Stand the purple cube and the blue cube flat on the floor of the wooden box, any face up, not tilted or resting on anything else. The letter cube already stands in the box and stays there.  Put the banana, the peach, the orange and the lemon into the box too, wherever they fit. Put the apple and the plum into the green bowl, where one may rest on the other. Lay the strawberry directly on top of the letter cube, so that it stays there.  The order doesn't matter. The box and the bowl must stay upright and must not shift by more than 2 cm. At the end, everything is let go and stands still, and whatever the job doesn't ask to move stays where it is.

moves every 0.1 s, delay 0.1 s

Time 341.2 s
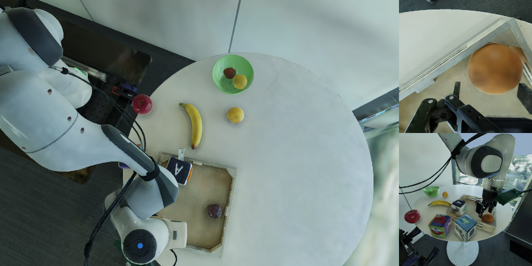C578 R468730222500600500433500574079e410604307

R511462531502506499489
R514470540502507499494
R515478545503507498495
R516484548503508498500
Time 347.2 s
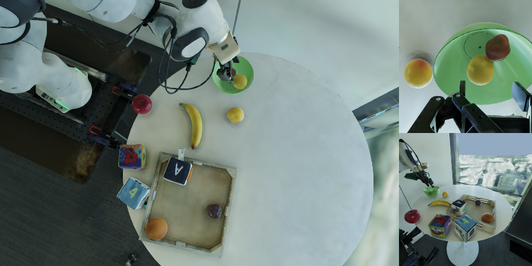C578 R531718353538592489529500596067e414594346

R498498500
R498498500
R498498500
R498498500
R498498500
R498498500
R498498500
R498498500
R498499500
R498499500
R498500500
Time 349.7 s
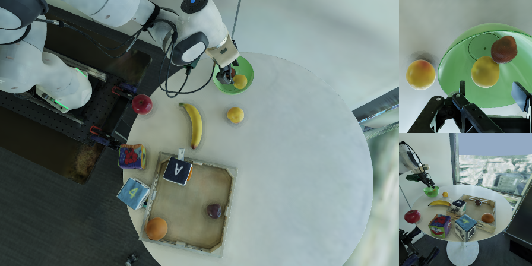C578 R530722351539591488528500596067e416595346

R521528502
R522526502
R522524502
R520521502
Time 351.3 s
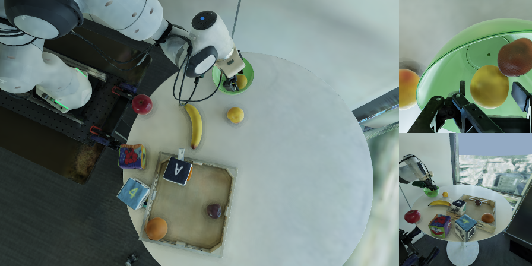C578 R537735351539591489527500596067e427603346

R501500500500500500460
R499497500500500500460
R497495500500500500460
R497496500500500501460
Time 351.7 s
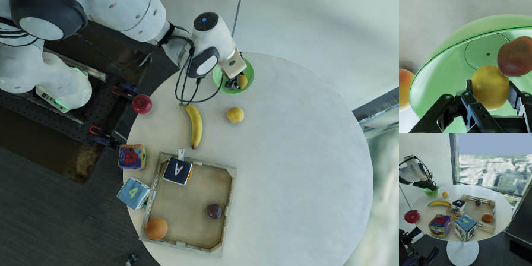C578 R538736351540591489527500596050e429604346

R497496500500500501460
R497496500500500501460
R496496500
R496496500
R496496500
R496496500
R496496499
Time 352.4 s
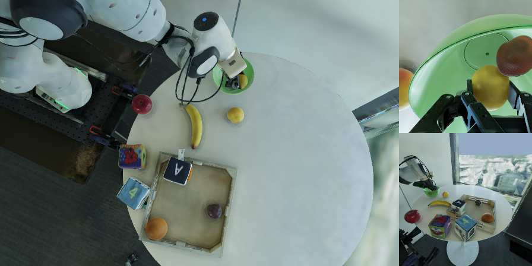C578 R538736351540591489527499596049e429604346

R496497498
R496498498
R496500499
R496501500
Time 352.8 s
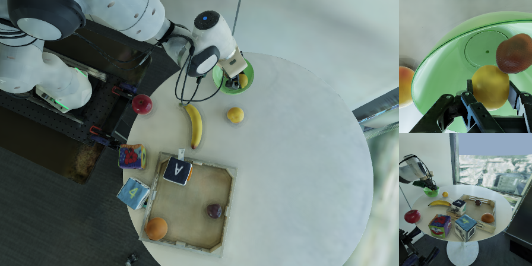C578 R538734351539591489528500596049e428604346

R496501500
R498501500
hold
hold
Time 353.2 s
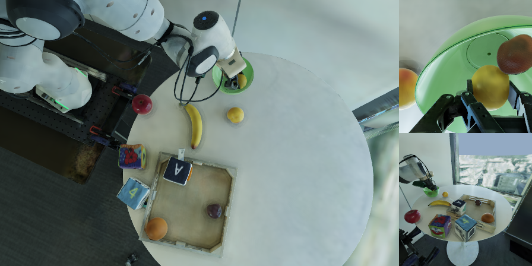C578 R537735351539592489527500596049e427603346

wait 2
R497491502
R493482503
R484463503500501500490
R476447502
R471443495499504501490
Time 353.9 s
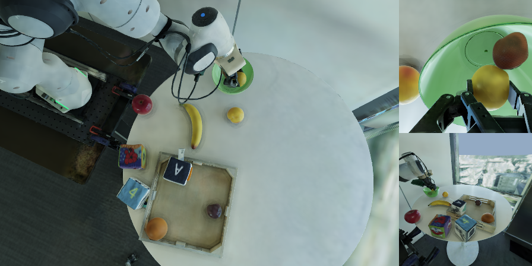C578 R536730352539592490528499596049e424600346

R469445489499506502490
R467453475500508503490
R468460464501509503490
R472472456501509503490
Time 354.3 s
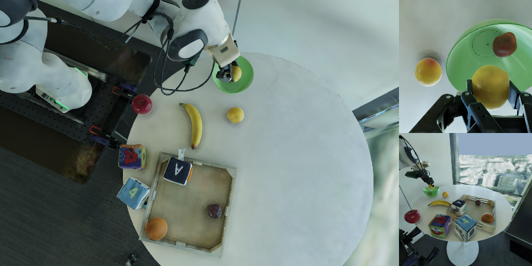C578 R528714348536592487534500594049e410592346

R477480453501509503490
R481487455501509503490
R486492456501510502490
R489496455502510502490
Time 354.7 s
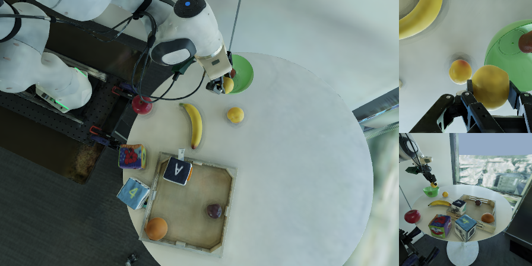C578 R520708334531594485542500591049e401588344

R491498454502510502490
R492500452502511503490
R494501451502511503490
R496501452502511503490
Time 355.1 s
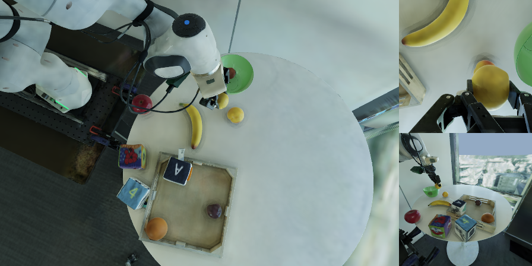C578 R516709321526595484552500586049e399587343

R499501451502511502490
R501501450502512502490
R503503450502512502490
R504505449502512503490
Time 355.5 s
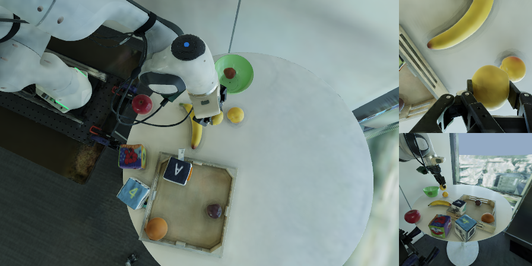C578 R511709307521596484561500579049e399588340

R505507448502512503490
R506509448503512503490
R506509447503512503490
R506509445503512503490
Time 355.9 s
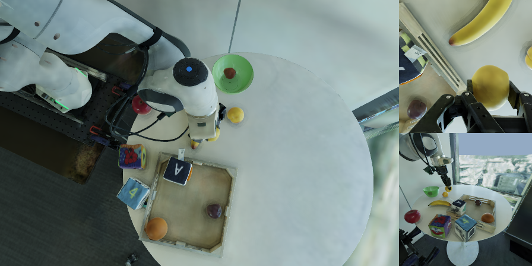C578 R508710294516598485571500571049e401589337

R507509445503512503490
R507509445503513503490
R506510445503513502490
R506510445502512502490
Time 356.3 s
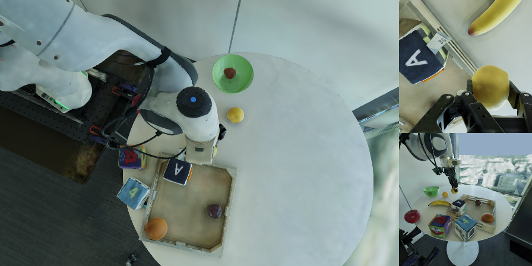C578 R505712280511599487579499561049e405591333

R505510444502512502490
R505510443503512503490
R505510443503512503490
R505511442503512502490
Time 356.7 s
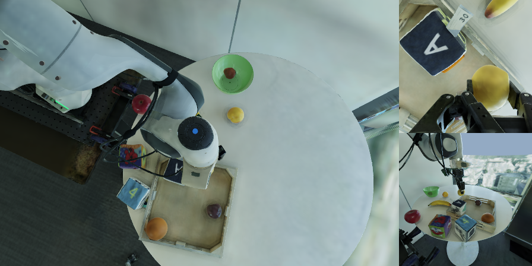C578 R503713266507599490586499551049e408594328

R505511441502511502490
R504512442502511502490
R504513442502511502490
R504514442502511502490
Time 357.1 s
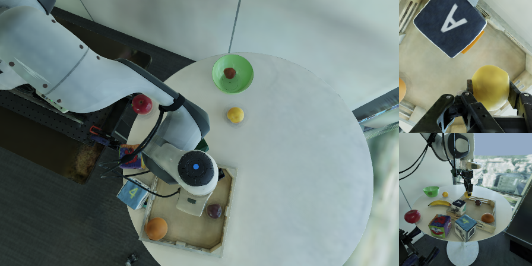C578 R500715252505600493591499541049e412598321

R504514442502510502490
R503516441502510502490
R503518440502509502490
R503519441502509502490
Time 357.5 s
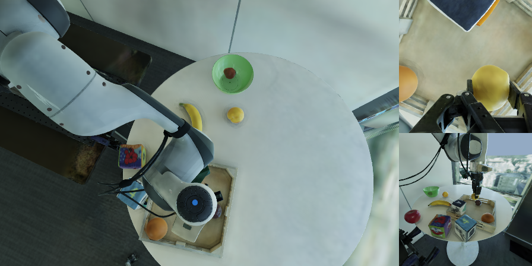C578 R498717238503600496595498531049e416603315

R503523441502509502490
R503525443501508502490
R504526448501507502490
R505528456500506502490
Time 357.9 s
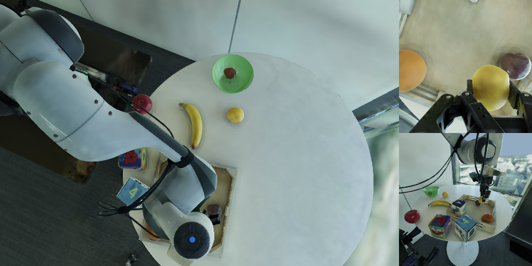C578 R496721225502600500597498523049e419610307

R506528464500504502490
R506526471499503502490
R506522477499502502490
R506520481
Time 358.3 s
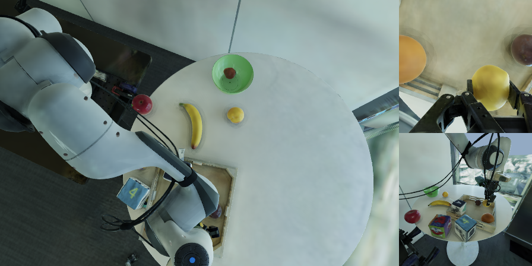C578 R495727217501600502598498519049e422617301

R505518485
R505517487
R504517488
R504514488
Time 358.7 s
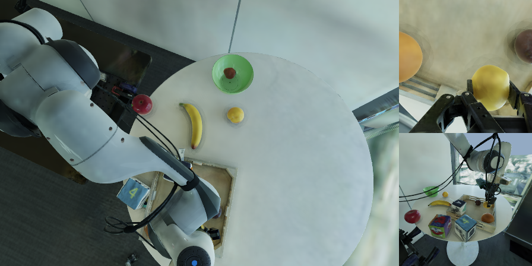C578 R496731216501600502598499519049e423620300

R504515488
R504516488497501501490
R504514488497501501490
R504513487497501501490
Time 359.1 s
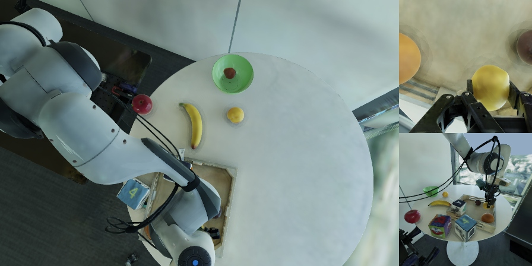C578 R496733216500600503598499519049e424621299

R504510487497501500490
R505509487497501500490
R504509487497501500490
R504509487497501500514
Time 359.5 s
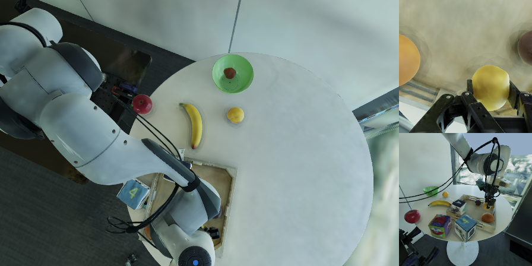C578 R496733216500600503598499518049e424622299

R504509488497501500513
R503507491497501501513
R503504495498501501507
R502501499
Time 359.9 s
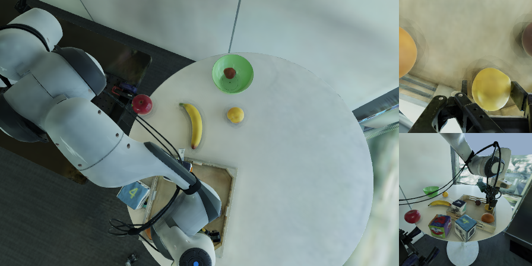C578 R496736213501600501598499518063e425624298

R501498501
R500497502
R499498501
R497499501
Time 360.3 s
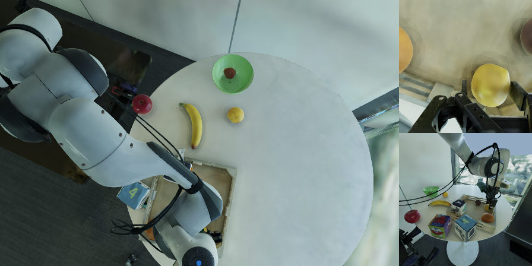C578 R498736213500600500598500518063e426625298

R497499501
R497499501
R497499502
R498499502
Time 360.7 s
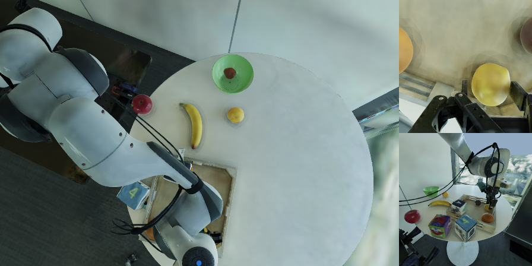C578 R497736212500600500598500517063e426625298

R498499502
R498499502
R498499502
R498499502
R498499502
R498499503
R498499503
R498499503
R499499502
R500499502
hold
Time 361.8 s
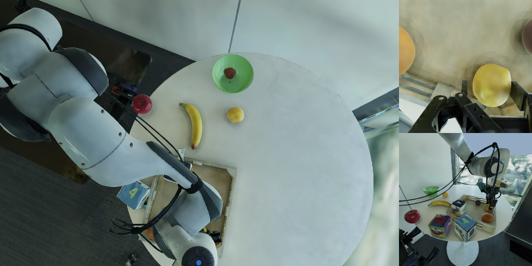C578 R497736213500600500598500517063e426625298

hold
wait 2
R501486501
R501471501
R502462509
